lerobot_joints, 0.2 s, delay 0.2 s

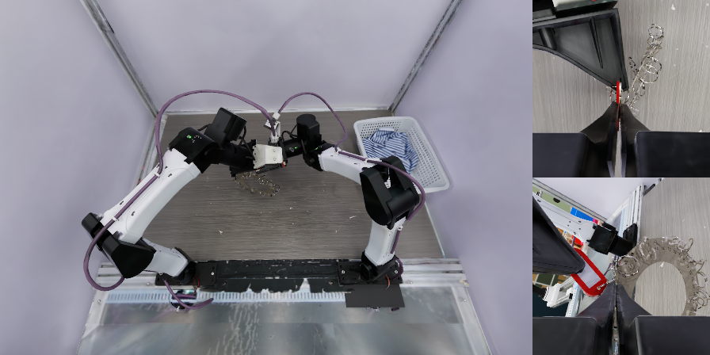R joints 29 110 73 23 -76 40, 285 52 215, -27 96 -5, 56 11 -82, 2. L joints -38 85 91 -61 17 50, 265 68 257, 25 -57 -78, -96 -3 -29, 4. Camera -112 15 856, 49 2 -87, 0 -100 -3
{"right_j1.pos": 29.4, "right_j2.pos": 110.0, "right_j3.pos": 72.5, "right_j4.pos": 22.5, "right_j5.pos": -75.7, "right_j6.pos": 40.4, "right_grip.pos": 2, "left_j1.pos": -37.8, "left_j2.pos": 84.6, "left_j3.pos": 91.3, "left_j4.pos": -61.3, "left_j5.pos": 16.9, "left_j6.pos": 50.4, "left_grip.pos": 4}

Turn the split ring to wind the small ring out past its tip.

{"right_j1.pos": 29.4, "right_j2.pos": 110.0, "right_j3.pos": 73.0, "right_j4.pos": 22.6, "right_j5.pos": -77.2, "right_j6.pos": 40.8, "right_grip.pos": 0, "left_j1.pos": -37.9, "left_j2.pos": 84.7, "left_j3.pos": 91.4, "left_j4.pos": -61.1, "left_j5.pos": 16.4, "left_j6.pos": 50.3, "left_grip.pos": 0}
